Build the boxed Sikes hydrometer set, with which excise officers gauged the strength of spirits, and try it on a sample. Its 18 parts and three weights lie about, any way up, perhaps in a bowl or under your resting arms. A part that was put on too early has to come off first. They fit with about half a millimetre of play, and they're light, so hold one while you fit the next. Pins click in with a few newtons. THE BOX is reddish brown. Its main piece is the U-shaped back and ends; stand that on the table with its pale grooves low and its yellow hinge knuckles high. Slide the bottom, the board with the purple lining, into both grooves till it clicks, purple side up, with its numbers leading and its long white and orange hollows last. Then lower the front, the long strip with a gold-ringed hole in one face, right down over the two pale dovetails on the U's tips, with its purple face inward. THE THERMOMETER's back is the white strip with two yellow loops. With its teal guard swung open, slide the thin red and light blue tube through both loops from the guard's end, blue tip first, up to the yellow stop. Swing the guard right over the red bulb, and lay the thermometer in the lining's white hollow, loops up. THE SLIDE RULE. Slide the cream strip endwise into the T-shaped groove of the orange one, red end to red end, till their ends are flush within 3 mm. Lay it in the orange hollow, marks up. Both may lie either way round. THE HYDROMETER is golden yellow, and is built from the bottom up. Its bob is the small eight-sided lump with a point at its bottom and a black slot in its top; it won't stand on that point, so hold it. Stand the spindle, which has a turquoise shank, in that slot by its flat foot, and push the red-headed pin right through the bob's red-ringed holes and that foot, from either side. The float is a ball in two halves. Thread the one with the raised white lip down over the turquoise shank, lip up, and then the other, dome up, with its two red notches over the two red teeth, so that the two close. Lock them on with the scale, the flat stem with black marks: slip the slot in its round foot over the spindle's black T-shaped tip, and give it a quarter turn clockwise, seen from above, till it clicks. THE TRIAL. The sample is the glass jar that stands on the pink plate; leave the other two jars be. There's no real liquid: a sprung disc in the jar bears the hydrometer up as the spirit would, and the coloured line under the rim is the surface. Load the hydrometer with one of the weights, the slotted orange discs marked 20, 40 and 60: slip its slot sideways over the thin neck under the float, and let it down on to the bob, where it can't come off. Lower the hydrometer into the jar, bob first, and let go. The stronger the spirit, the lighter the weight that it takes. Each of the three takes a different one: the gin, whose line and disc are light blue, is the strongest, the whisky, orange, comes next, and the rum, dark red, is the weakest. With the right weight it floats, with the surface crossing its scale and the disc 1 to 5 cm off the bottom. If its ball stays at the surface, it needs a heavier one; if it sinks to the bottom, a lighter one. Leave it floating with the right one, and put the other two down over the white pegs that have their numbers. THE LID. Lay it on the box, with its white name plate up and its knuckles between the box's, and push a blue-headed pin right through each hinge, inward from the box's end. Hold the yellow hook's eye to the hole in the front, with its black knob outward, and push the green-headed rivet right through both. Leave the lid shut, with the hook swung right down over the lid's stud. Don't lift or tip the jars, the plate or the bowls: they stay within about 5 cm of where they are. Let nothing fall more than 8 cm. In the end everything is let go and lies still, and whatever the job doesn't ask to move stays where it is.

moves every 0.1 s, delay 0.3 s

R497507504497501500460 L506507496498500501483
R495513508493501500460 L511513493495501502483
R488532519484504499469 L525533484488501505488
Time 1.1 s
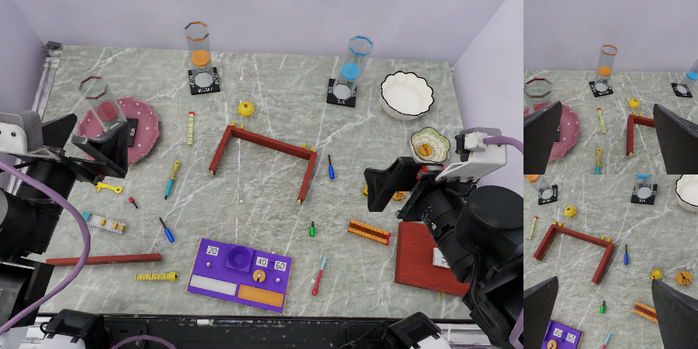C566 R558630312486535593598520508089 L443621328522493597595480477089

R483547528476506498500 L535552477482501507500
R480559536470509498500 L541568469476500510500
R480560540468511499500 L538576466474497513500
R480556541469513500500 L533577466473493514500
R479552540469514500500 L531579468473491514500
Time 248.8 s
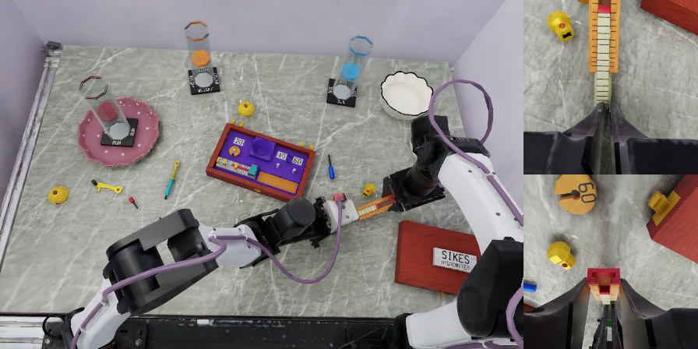C566 R582695321515599506529502404028 L556703312590533529530500405007

R499501500500500502490 L511466510506499490500
R508501505502501497490 L504479508503499494500
R511501506503502496490 L502483508503499495500
R512501507503502496490 L502484508503499495500
R512501507503502496490 L502484508503499495500
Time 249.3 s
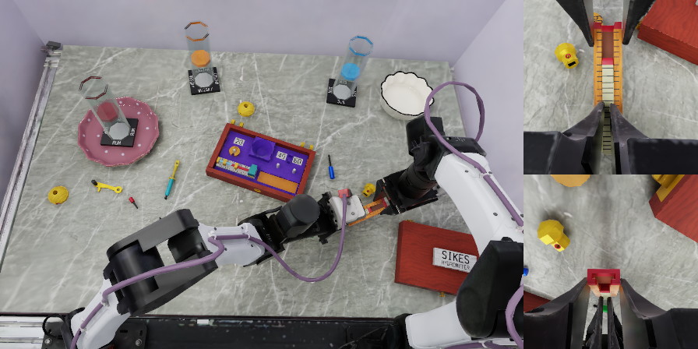C566 R577694319508600503532501405028 L560697314592526529530501405007

R511501507503502496490 L502484508503499495500
R511501507503501496490 L502484508503499495500
R510501507503501496490 L502484508503499495500
R509501507503501497490 L502484507503499495500
R508501506502501497490 L503484505502499496500
R508501505502501497490 L503486504502499496500
R506501504502500497490 L502488504502499497500
R505501503 L502489503501500497500
R503501501 L501491503
L501493503
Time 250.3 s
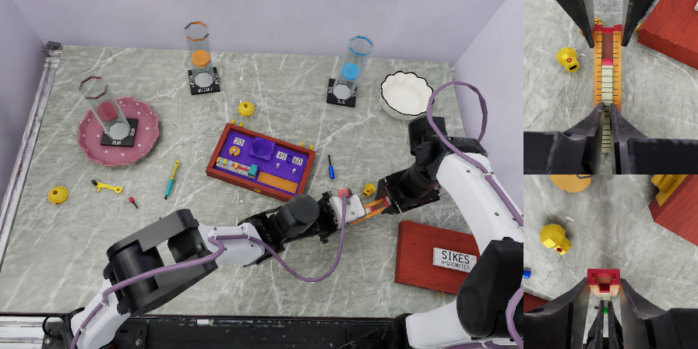C566 R578694320509599505530502405027 L561695314593524530530502405007

L500494502
L499496502
R500500498 L499497501
R499500498 L500497500
R499501498 L500497499
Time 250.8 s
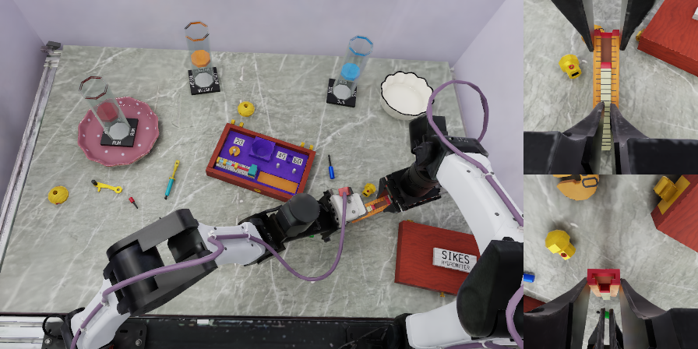C566 R579694321511599506531502405027 L561694315593522530530501405007

L500497499
R499500498 L500497499
L500498499
hold
hold
L500502499
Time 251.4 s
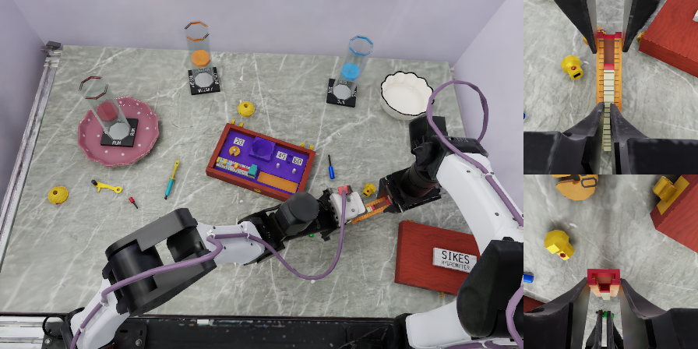C566 R579695320511599506531502405027 L561693315593521530530501405007

L500502500
L500502500
L500502500
L495505498
L490507496
L490512496502500496500
L490517496504500491500
L494520498506500486500
L496527498506500483500
L496533498504500486500
L494530496503500489500
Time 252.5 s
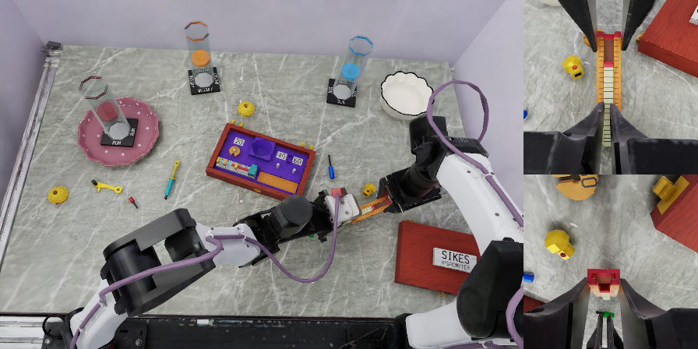C566 R579694320511599506531502405027 L560692315594513530530502405007

L497517495503500491500
L500508495503501493500
L501511495501501497500
L503515496
R494502496498499502490 L505508497500501499500
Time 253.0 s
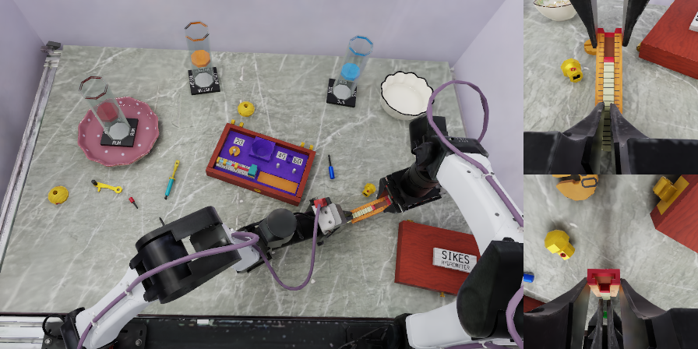C566 R579694320511599506531502405027 L560696315595497531531502405007

R489503492496498504490 L506500497502501496500
R485504489494498506490 L506493496503501494500
R483504486493498508490 L506490496503501494500
R485504488494498507490 L504495496502501495500
R488504490495499505490 L503502496
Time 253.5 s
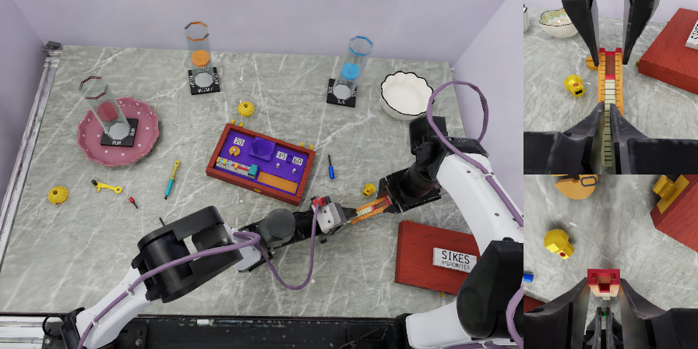C566 R579695320509599505531502405027 L562692316595490530531503405007

R492503493496499503490 L502506495
R497502497498499501490 L500516496499500502500
R500502500499500499490 L498522497498500504500
R502501502 L497526498497500505500
R504501503500501498490 L497529497496500506500
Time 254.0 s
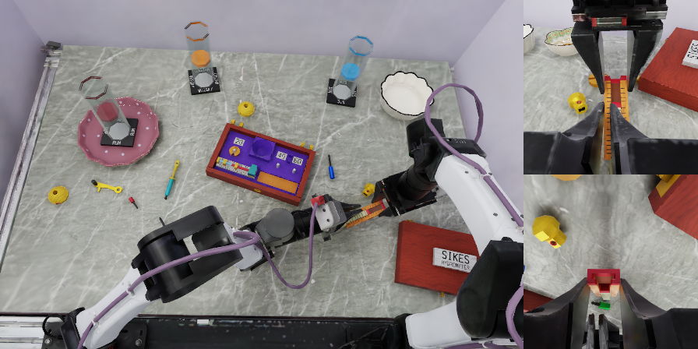C566 R576695318505600502532501405027 L562688316594485530531504405007

R505501504501501497490 L497532496496500507500
R507500505501501497490 L496535496495500508500
R508500506502501496490 L496538496495500509500
R509500507502501496490 L495540496494500509500
R507499507502501496490 L495539496495500509500
R506499506502501497490 L495538496495500508500
R505499506502501497490 L495537496495500508500
R505499506502501498490 L495537496495500508500
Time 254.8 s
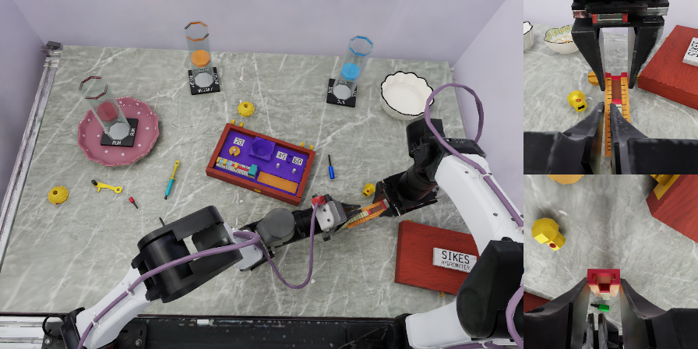C566 R577695318507600502532500405027 L562689316594486530531503405007

R505499506 L495536496495500508500
R504499506 L495536496495500508500
R504499506 L495534496496500507500
R503499506 L496525497497500506500
R502499505 L498512498499500503500
